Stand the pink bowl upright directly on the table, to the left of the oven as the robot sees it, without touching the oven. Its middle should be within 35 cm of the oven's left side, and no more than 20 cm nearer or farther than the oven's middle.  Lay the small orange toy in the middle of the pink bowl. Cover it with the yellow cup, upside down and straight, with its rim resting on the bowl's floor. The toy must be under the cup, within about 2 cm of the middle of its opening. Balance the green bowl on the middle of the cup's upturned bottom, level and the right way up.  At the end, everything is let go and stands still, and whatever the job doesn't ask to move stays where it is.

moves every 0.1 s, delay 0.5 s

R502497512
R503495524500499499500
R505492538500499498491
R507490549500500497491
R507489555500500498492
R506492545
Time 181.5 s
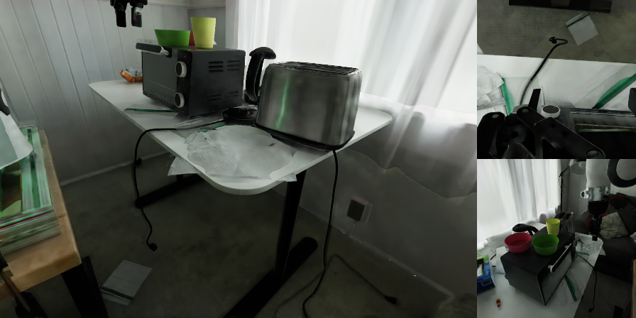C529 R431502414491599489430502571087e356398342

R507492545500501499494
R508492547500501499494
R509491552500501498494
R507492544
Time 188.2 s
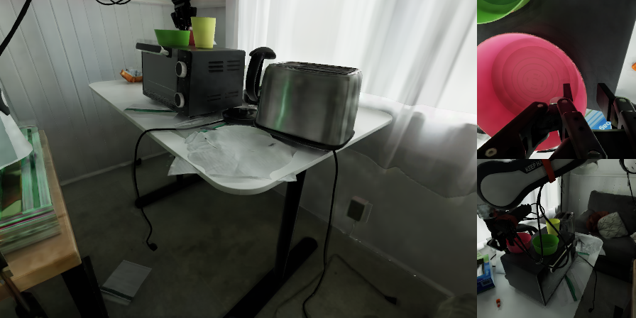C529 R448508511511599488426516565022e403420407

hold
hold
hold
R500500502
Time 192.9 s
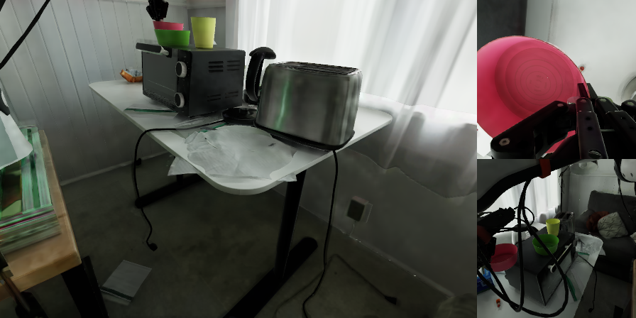C529 R416503528510599489424515564002e393425417

R483528510502502496498
R485533508503502497498
R485538506503502497498
R489533503502502497498
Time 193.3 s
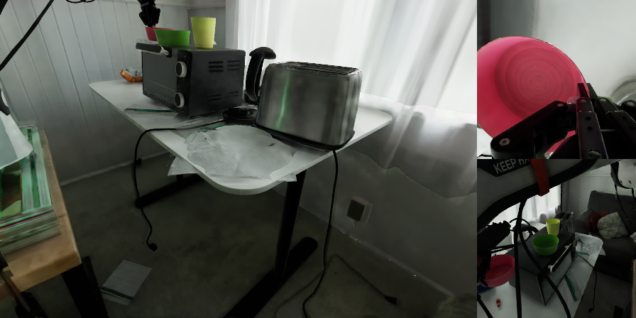C529 R406509531511599487425516564002e390429420

R489535499502502496498
R489537498502501496498
R487542496503501496498
R490534496502501496498
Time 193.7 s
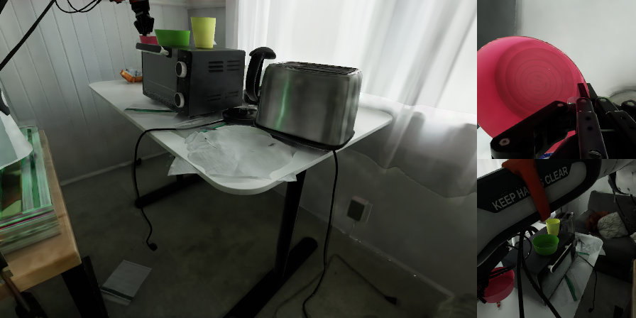C529 R399518533511599487425516564002e389432423

R490536495502502496498
R490537495502502496498
R488541495503501496498
R491534495503501496498
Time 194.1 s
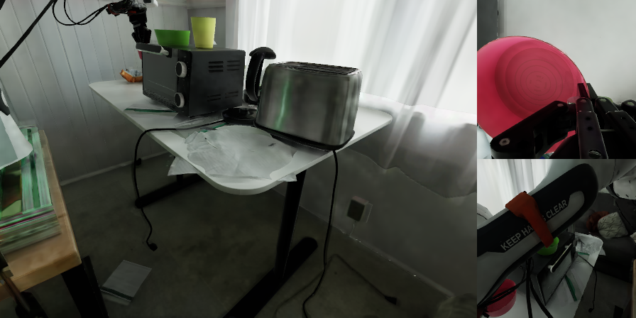C529 R395529533511599487425516564002e388434424

R493533495503501496498
R496529496502501496498
R497526497502501496498
R498523498503501496498
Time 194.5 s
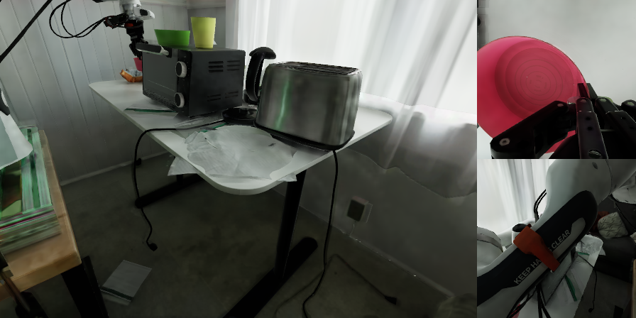C529 R390540532511599487425517564002e387437426

R499517499503501497498
R500514499503501497498
R502512499503501497498
R503511499503501497498
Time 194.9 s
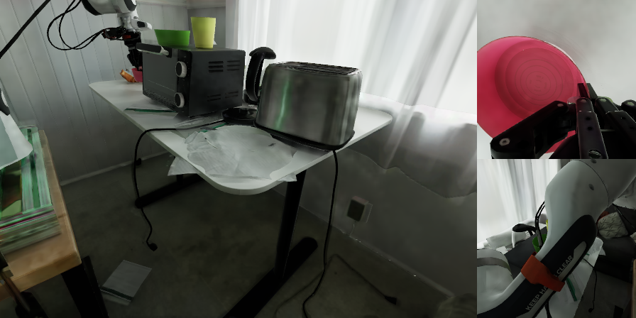C529 R387550530512598487425518564002e386439428

R503511499503501497498
R502510499502501497498
R502510499502501497498
R502510500502501496498
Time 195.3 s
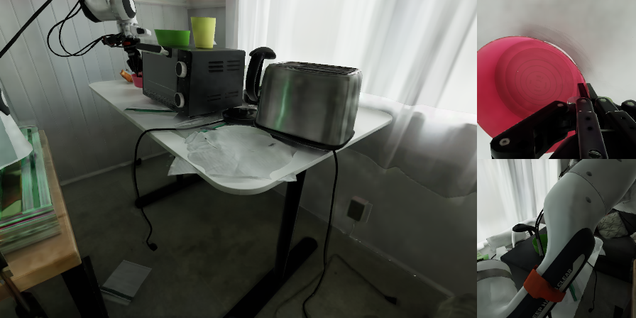C529 R386555530512598487425517564002e386441429

R502507501503501496498
R502505502503501497498
R502502502503501497498
R503501501503501497498
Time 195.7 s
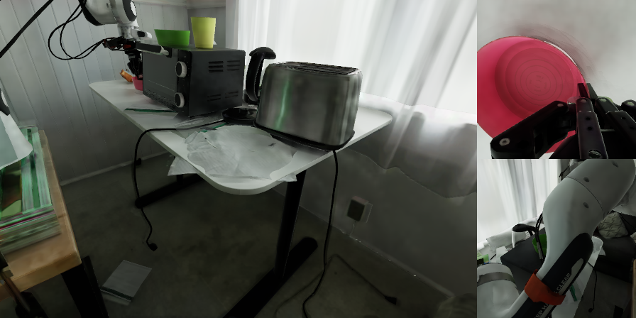C529 R386557530511598487425517564002e386442429

R503501501503501497498
R503501501503501497498
R502501499502501498498
R501500498
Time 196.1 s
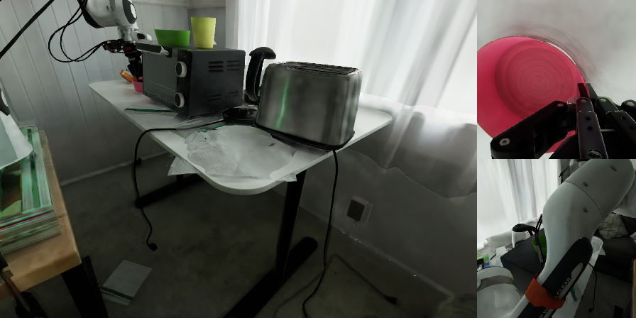C529 R386559530512598487425518564002e386443429

R500500497
R500499497
R500499497
R500499497
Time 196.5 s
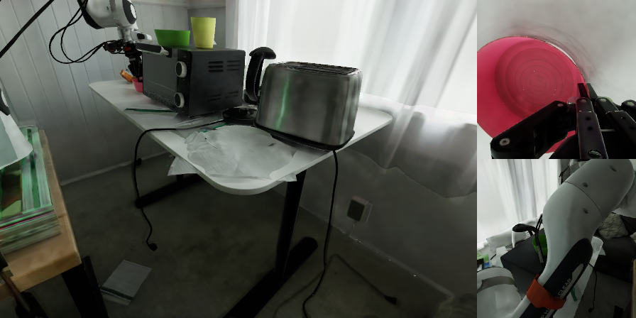C529 R387559531514598489426518565002e386443429

R500500497
hold
hold
hold
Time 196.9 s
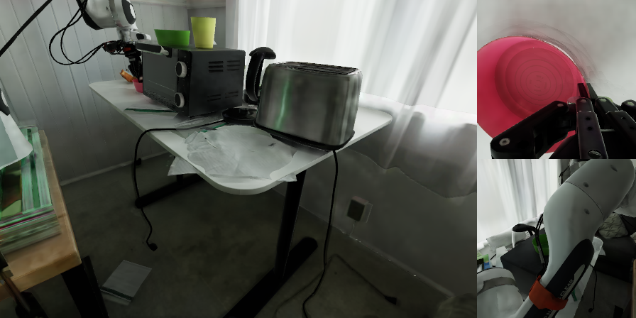C529 R387559531514598489427518565002e386443429

hold
hold
R500499501500500500529
R500499501500500500530
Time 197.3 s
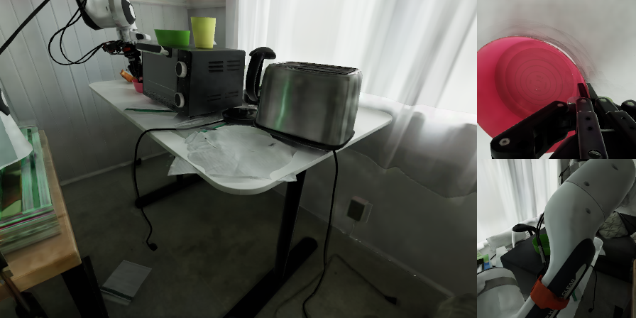C529 R387559530514598489427518565002e386442429

R500499501500500500528
R500499501500500500519
R499499501500500500510
hold
hold
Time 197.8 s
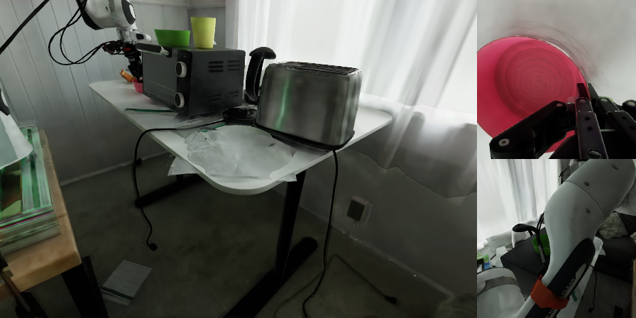C529 R387559530514598489427518566013e386442429

hold
hold
hold
hold
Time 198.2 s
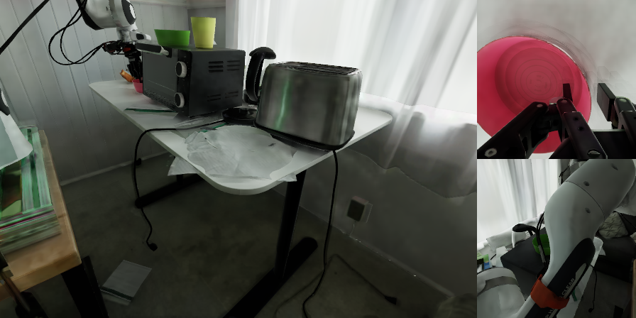C529 R387559530514598489427518566032e386442429

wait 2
R498489502
R496479503
R496460505500501500512
R496445505500502500512
R511449503502508498510
R525460502505514496500
R524479498504512497500
R532496495505515496500
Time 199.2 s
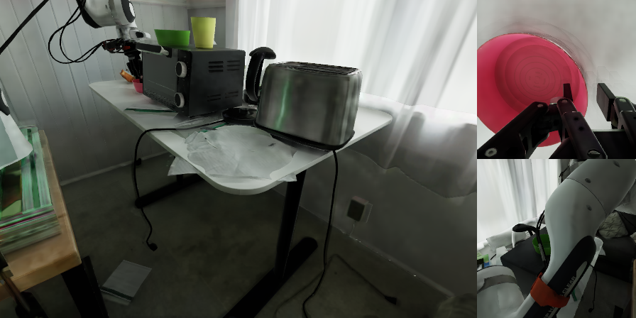C529 R387555531515598490427517566033e386440428

R537506495507517496500
R544512497509520495500
R549513498510521494500
R550513499511521493500
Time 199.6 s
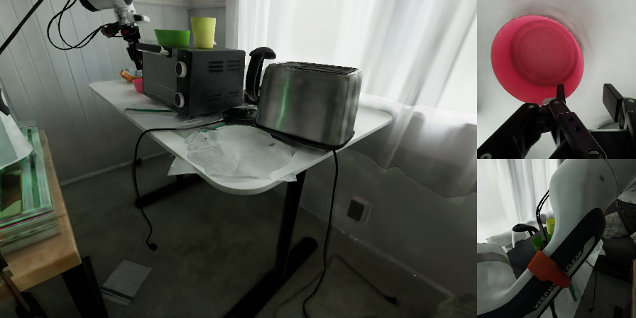C529 R391540534518598494433516573044e385435425

R547512499510519493500
R535509498508514494500
R529508498507512495500
R524507499506510496500
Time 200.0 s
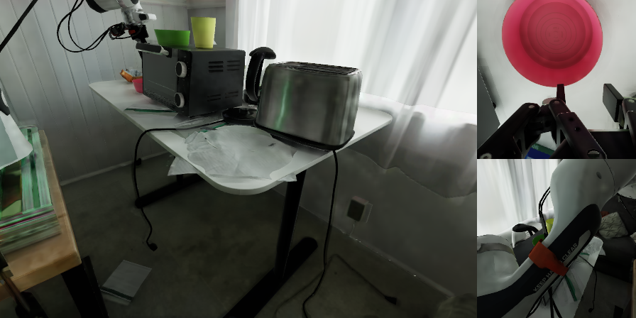C529 R403542535521598498449513585044e387433424

R522507499505509496500
R520507499504508496500
R517508500504506496500
R514508500503505496500
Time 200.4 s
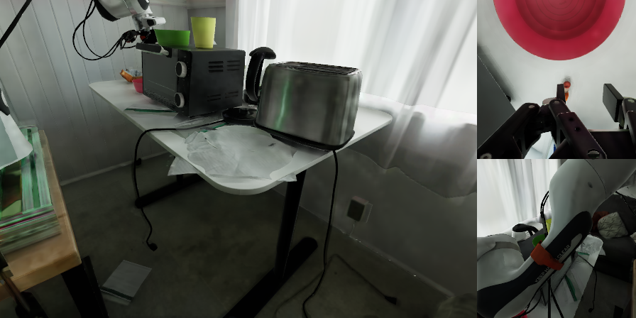C529 R415545535527596503466507594044e389434424

R512509501503504497500
R511509501502504497500
R512509502502504497500
R512509502502503496500
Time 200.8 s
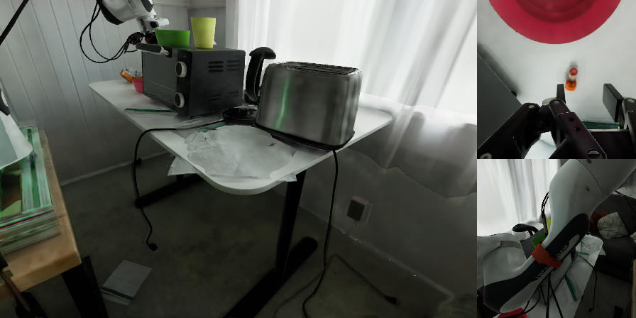C529 R421546535529595504475503597044e389434424

R509509503502502497500
R506508503501501497500
R504507503
R503507503
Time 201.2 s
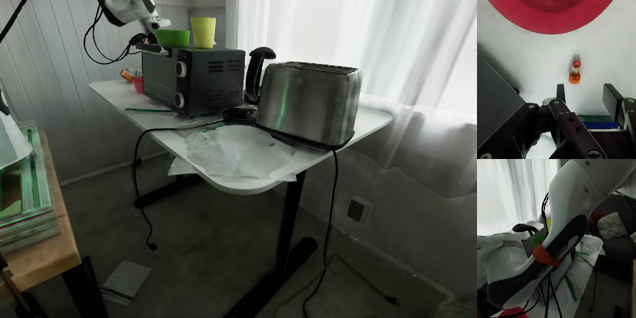C529 R424546535531595505480501598044e390434424

R503506503
R504506503
R503506503
R502505503
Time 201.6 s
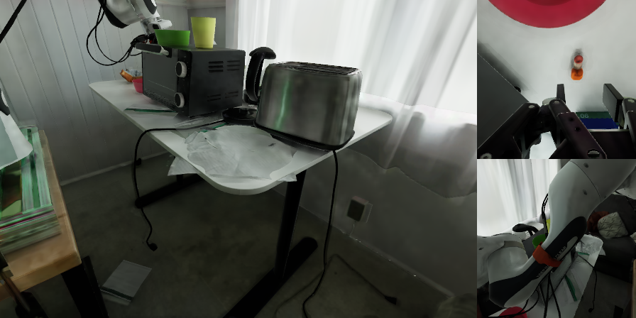C529 R425547535532595505483501599044e389434424

R502502503
R501500503
R501498502
R500498501
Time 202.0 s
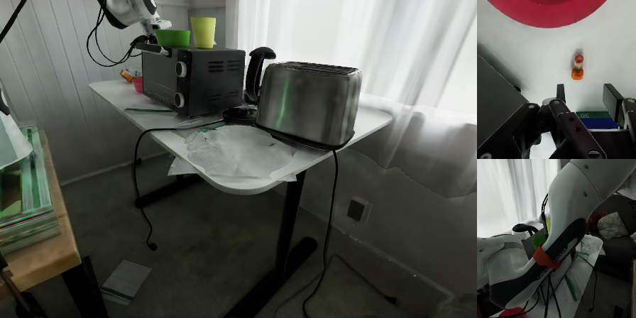C529 R425548535533594505483501598044e389435424

hold
hold
hold
hold
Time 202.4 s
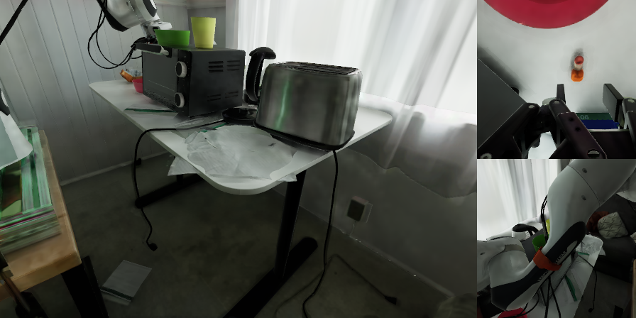C529 R426549535534594506482501598044e389435425

R503509499
R506517500
R509524501
R510526503
R510524504501501501500
R508517505
R507513505
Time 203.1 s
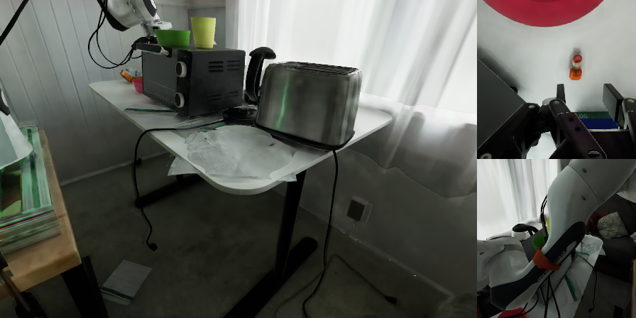C529 R426550535534594505482501598044e389436425

R506510505
R506510504
R505508504
R505509503
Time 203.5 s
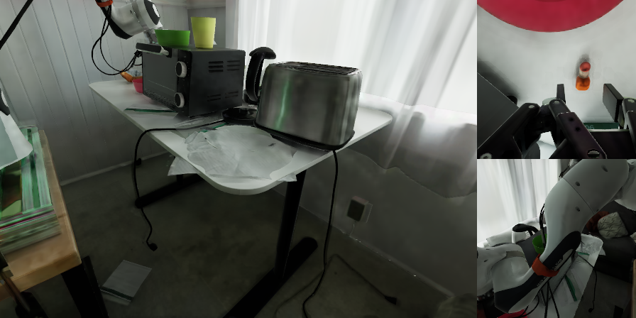C529 R429557535534594504483502598044e390440427

R505509503
R504507503
R504506503
R504505503
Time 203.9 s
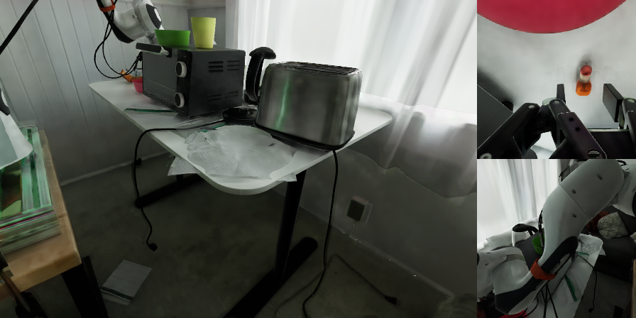C529 R430560536534594504483502599044e390443428

R503503502
R503502502
R502501502
R502501502
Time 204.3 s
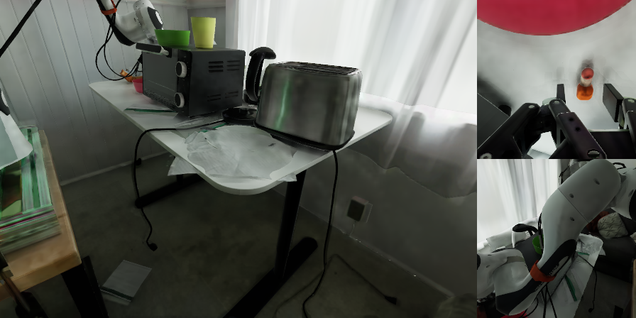C529 R430562536534594504483502599044e391444429

R502501502501500501460
R502501501501500501460
R501501501501500501460
R499501500501500501468
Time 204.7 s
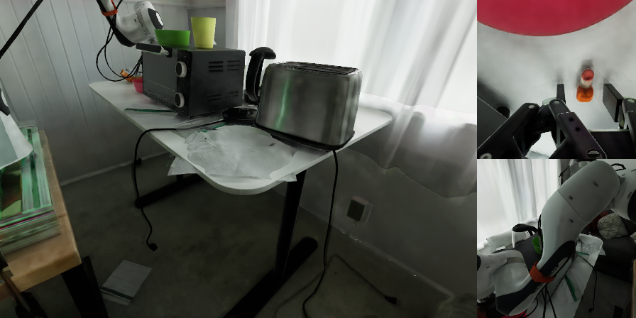C529 R431562536535594504483502599044e391445429

R498501500500500501477
R497501499500500501484
R497501499500500500484
R498501499500500500484
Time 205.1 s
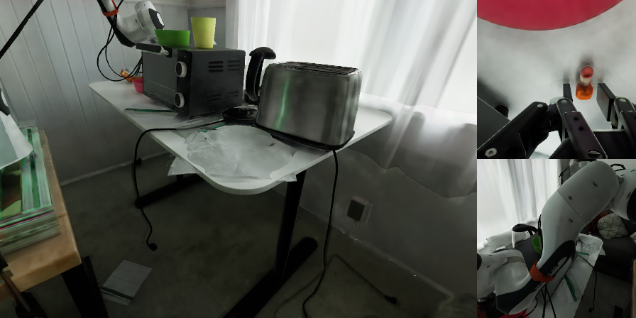C529 R432562536534594505483501599023e391445429

R498501499
R498501499
R499500499
R499500499
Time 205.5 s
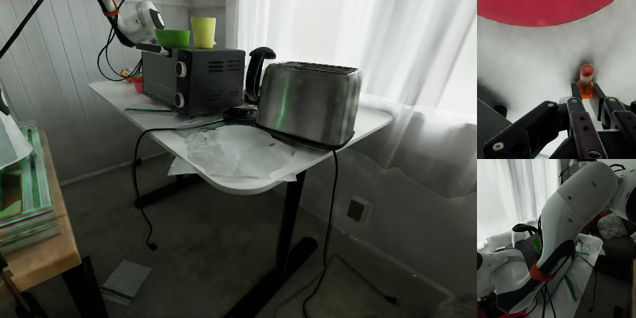C529 R432562537534594506483500599016e392445429

hold
hold
hold
hold
hold
R500500498
hold
R500500498
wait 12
R497491499
R493481498
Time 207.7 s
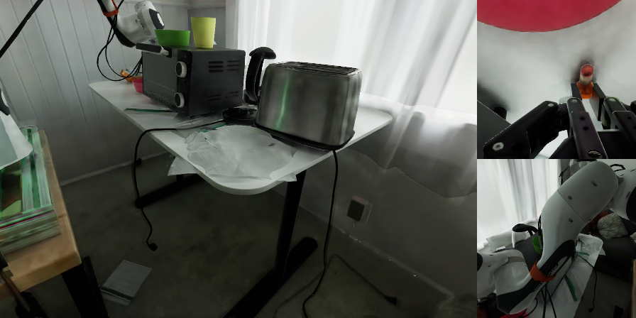C529 R431562537534594506483500599016e392445429

R483465494500506502490
R474449490500511504490
R463443483500517507490
R454444477500521510490
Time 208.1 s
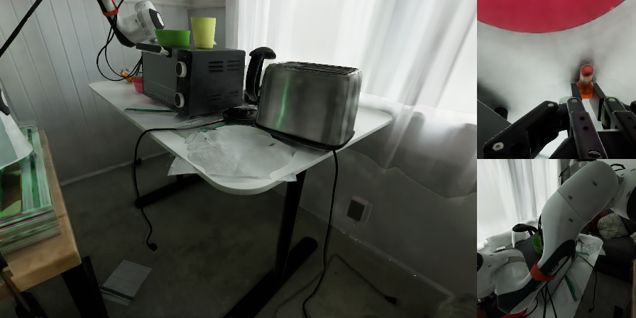C529 R431562536534594506483500599016e391444429

R451461472500521510490
R451478470499520510490
R455491472499517509490
R458503475499517508490
